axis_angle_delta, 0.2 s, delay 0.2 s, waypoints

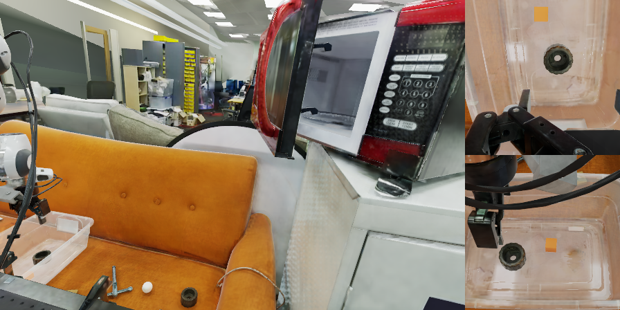R 457 412 201, 0 -1 -100, -2 100 -1, 87. Camera -123 -446 790, 93 17 -33, 20 -98 8

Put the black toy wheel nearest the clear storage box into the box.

position: 0.1 0.1 -0.2; rotation: -0.08 0.99 -0.11 0.3; gripper: 8.7
